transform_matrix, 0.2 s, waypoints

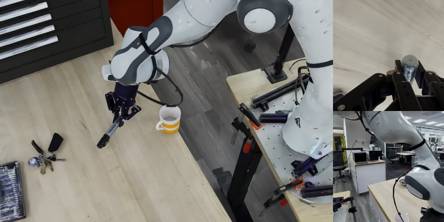R 579 -250 44, 35 28 -89, -62 78 0, 21. Camera 669 538 1207, -18 -55 -82, -95 32 0
matrix: -0.697 -0.625 0.352 0.579 -0.558 0.781 0.280 -0.250 -0.450 -0.001 -0.893 0.044; gripper: 0.021

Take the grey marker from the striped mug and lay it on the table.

matrix: -0.694 -0.630 0.348 0.590 -0.562 0.776 0.286 -0.249 -0.450 0.003 -0.893 0.019; gripper: 0.000
